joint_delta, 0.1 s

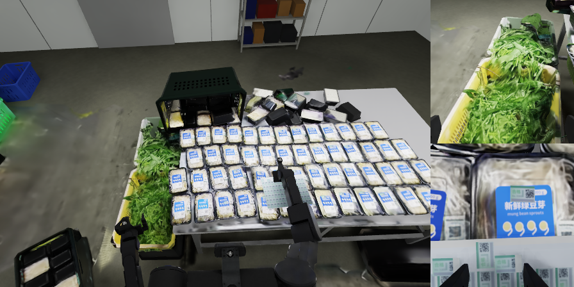R joints -43 27 25 -53 -35 1 64, 607 -356 128, 42 0 -91, 4 -100 2, 42. L joints -17 -23 29 108 30 -5 -32, 355 468 212, 92 21 -34, 22 -98 -1, 99. Camera -55 36 1335, 62 -1 -79, -3 -100 -2

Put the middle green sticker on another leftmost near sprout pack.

R495499498530498509485501
